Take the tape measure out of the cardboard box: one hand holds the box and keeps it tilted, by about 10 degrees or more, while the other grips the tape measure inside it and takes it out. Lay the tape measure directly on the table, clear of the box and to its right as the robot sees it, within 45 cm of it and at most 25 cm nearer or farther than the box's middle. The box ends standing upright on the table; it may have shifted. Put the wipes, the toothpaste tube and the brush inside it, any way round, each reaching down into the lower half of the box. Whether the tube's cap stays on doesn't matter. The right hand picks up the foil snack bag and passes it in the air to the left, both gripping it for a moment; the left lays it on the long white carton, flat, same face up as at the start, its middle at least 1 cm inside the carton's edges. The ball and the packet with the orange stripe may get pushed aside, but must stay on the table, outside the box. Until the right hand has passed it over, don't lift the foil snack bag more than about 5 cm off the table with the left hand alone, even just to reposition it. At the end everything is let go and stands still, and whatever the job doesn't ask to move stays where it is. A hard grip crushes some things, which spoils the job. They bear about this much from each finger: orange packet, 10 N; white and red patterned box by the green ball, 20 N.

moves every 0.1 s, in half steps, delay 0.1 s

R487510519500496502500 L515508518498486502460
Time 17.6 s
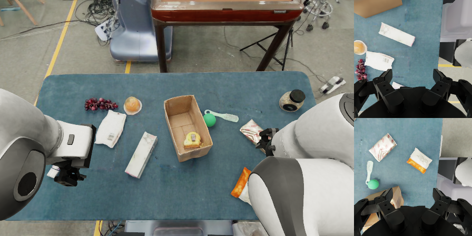C566 R558639274501600501501501400085e557554156 L434639276502600499500499400085e432554159

R474518537499494504500 L531516535495472505460
R464526551497492507500 L541522547493468505460
R466522551497492505500 L539520548493466505468
R468518546499492504500 L532516543495466505478
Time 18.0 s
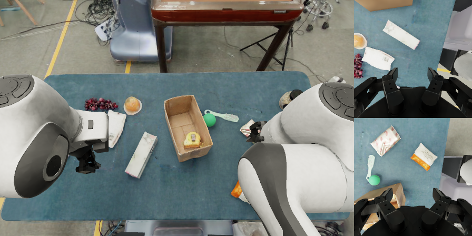C566 R553643281498600500505500400085e558551164 L440643282499600496519496402058e435551169

R465520543499492506500 L536516542493468505487
R465522545499492506500 L539520546493468505500
R468522546499494506500 L537520546493466505500
R468520546499494504500 L536518544495466505500
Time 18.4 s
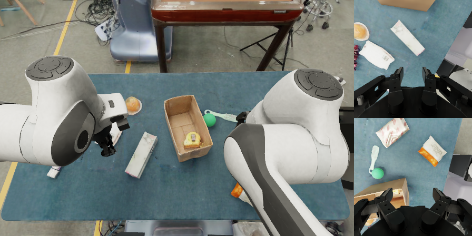C566 R547647290494600499511499401085e558548176 L448646291497600491543493410040e437548183

R468522546499492506500 L536518542495468505500
R468522546499492506500 L536518544493468505500
R468522546499492506500 L534518545493468505500
R466520547499492504500 L534518545493468505500
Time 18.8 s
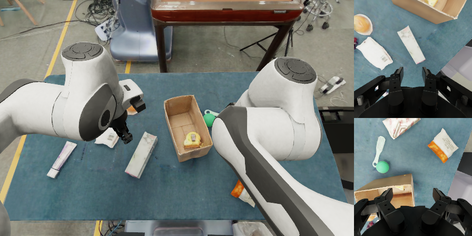C566 R540652299490600498516499401085e557547189 L456650300496599486565491424040e438547197

R466522547499492504500 L534518543493468505500
R466522547499492506500 L536518542493468507500
R468522546499492506500 L534518545493468507500
R468520546499492506500 L536518542493468505500
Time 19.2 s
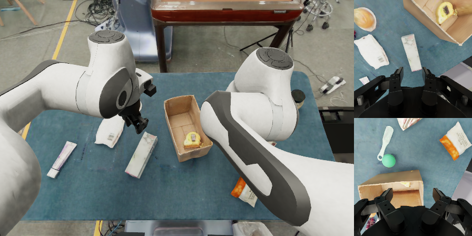C566 R533656308487599497522499402085e556548201 L463654309497598481581491443040e438549212

R466522547499492504500 L536518542493468505500
R469520542499494504500 L536518544493468505500
R472518538499494504500 L538518544493468507500
R482510526499496504500 L536518544493466505500
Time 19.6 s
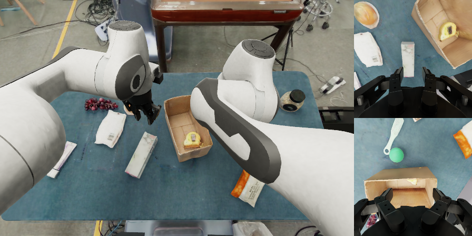C566 R527661317484599495527499404085e554550212 L471658317499597475593492465040e438554225

R487506519 L536518542493466505500
R493502507 L536518542493468505500
R496500501 L536518542493470505500
L523510526494482503500
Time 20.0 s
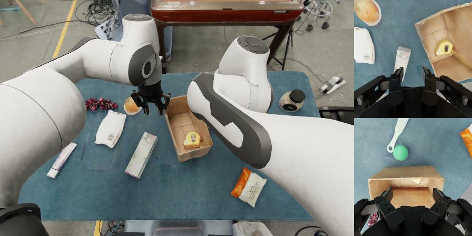C566 R525662320483598495528500404085e553551216 L478662326501596471599495489040e440560237

L518508523496484503500
L518506521496480503500
L525512526496482503500
L515512518496488501500
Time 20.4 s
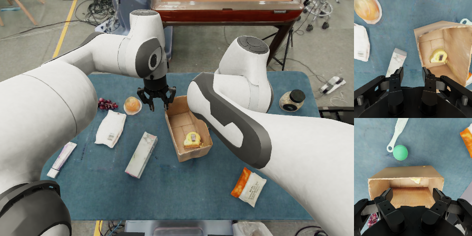C566 R525662320483598494528499404085e553551216 L483664331503595469600498503040e441565243

L511506514496490501500
L508502511496490503500
L512504512498490502500
L512508512498492502500
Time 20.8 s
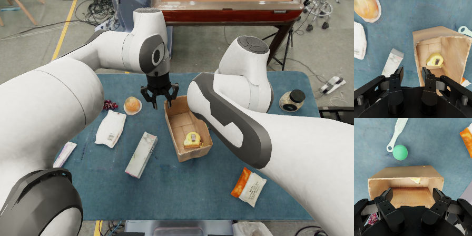C566 R525662320483598494528499404085e553551216 L485666334505594467599499511040e442569247

L508506511498492500500
L508506513498492500500
L508506509498492500500
L507502505
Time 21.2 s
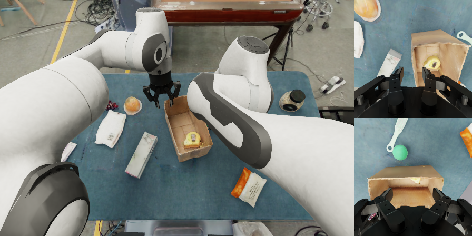C566 R525662320483598494528499404085e553551216 L487667336506594467599500517040e443571249

hold
hold
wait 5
L499520494
L500540490
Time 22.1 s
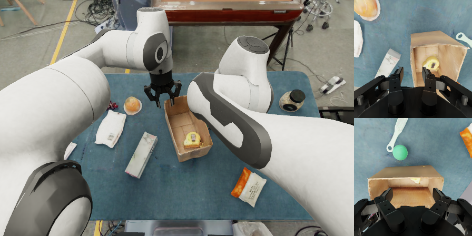C566 R525662320483598494528499404085e553551216 L487667336506594467598500518040e443572250

L502554487
L502550487
L500538488
L500532490
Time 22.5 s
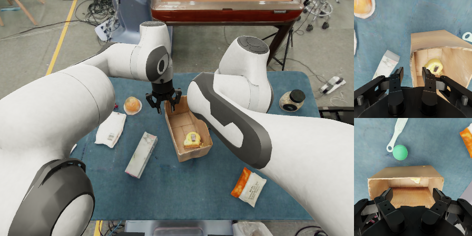C566 R525662320483598494528499404085e553551216 L488677333506594466598500518040e444572251

L501520494
L500510498
L500502500500502500460
L500500500500502500460
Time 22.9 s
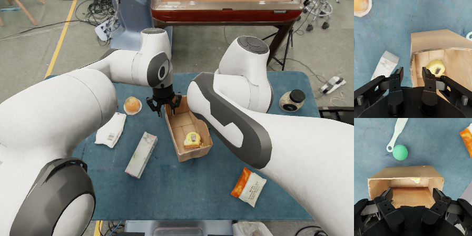C566 R525662320483598494528499404085e553551216 L488681332506594466598500518039e444573251

L500500500500500500464
L498500500500500500473
L498500500500500500482
L500500500500500500491
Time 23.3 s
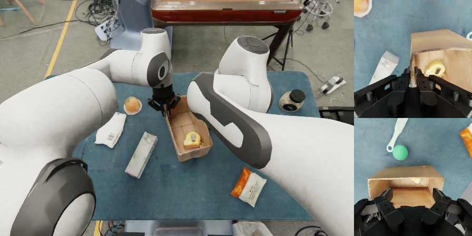C566 R525662320483598494528499404085e553551216 L488681332506594466598500518007e444573251

L500500500500500500494
L500500500500500500494
L500500500500500500494
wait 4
L502498500500500502494
L506496501499500504494
L513490504498500511494
L519486507496502513494
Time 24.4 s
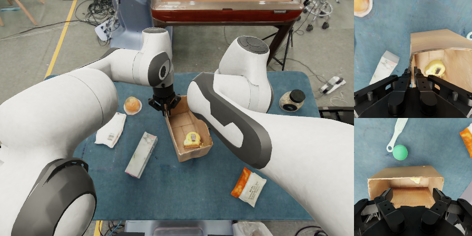C566 R525662320483598494528499404085e553551216 L488680332504594466598502518006e445573252

L524482508495500517494
L524482508493500519494
L524480512493500519494
L524480512495500519494
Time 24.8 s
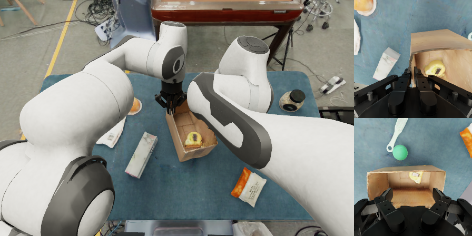C566 R525662320483598494528499404085e553551216 L493677333493592462597515517006e450578255

L518486509497500515494
L514490508498500511494
L509492506497500509494
L509492506497500509494
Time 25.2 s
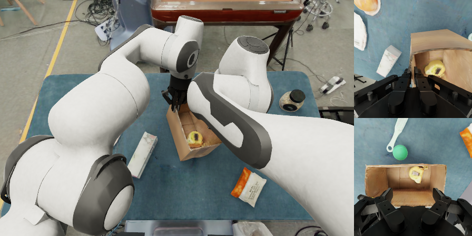C566 R525662320483598494528499404085e553551216 L497674335484590460596524517006e456585258

L509492506497500509494
L505494503
hold
hold
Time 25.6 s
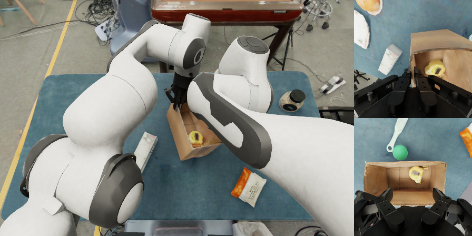C566 R525662320483598494528499404085e553551216 L499674335480589458594528516006e458589259

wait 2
R499524494499506494495
R498548488498514490495
R495566485498518486500
R494562489498516486500
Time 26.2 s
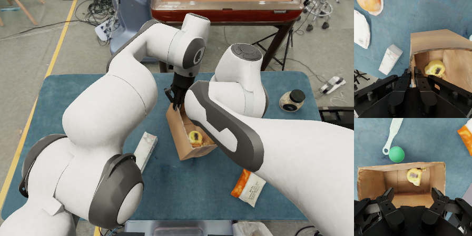C566 R525668318487599494522497402080e553552217 L498673335480589459594529516006e458589259

R495554493498512490500
R493554495499508494500
R491558497
R488558502
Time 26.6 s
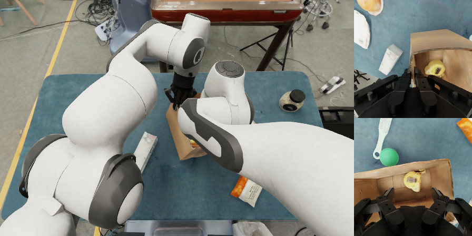C566 R523680316492599493514495401080e551554222 L498673335480589459594529516006e458589259

R486558502
R490558500
R491558497
R493558497
